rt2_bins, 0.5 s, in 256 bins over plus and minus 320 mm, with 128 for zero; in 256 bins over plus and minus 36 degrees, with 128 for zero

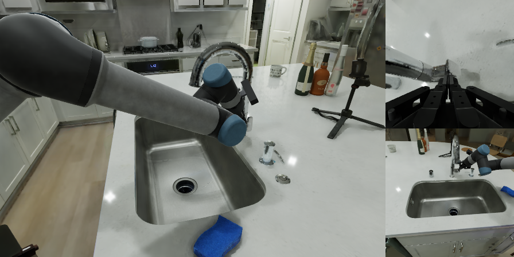R 909 -233 115, 66 -8 -75, -59 -67 -45, 1. Camera 201 -511 487, 70 52 -49, 59 -81 -2

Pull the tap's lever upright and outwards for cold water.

0 129 132 130 128 128 128 255
